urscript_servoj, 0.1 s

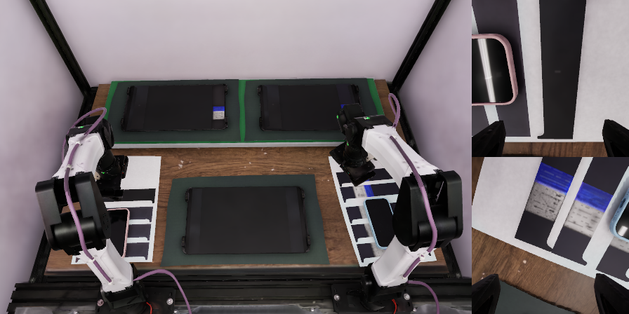R joints 7 98 74 -61 9 70, 328 -289 93, 11 -15 -98, -90 -44 -3, 71. L joints 13 101 73 -63 1 -78, 303 376 76, 0 0 -100, 100 2 -1, 71. Camera -161 38 953, 54 0 -84, -2 -100 -1
servoj([0.1304, 1.7175, 1.2967, -1.0630, 0.1603, 1.2293]) # right
rq_move(51) # right
servoj([0.2268, 1.7550, 1.2814, -1.1045, 0.0119, -1.3591]) # left
rq_move(50) # left

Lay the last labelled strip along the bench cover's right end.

servoj([-0.0985, 1.8770, 1.5173, -1.2043, 0.0146, 1.2966]) # right
rq_move(48) # right
